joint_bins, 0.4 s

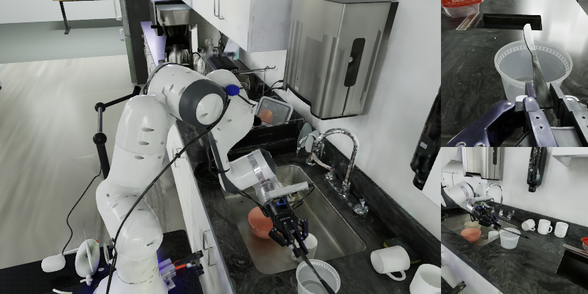R joints 17 18 3 -135 -68 102 -27, 458 -80 86, 8 -93 -36, -100 -8 -1, 19. Camera 49 -616 841, 25 81 -53, 96 -29 0

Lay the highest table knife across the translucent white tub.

128 128 128 128 128 128 128 1
